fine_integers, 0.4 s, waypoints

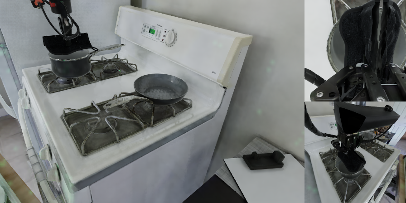R 488 312 174, 1 3 -100, 34 94 3, 22. Camera 68 -461 420, 68 50 -55, 62 -78 6
48819,31179,17435,5415,30868,438,2152

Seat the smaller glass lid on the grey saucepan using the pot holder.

48934,31150,17749,5279,30906,287,6422
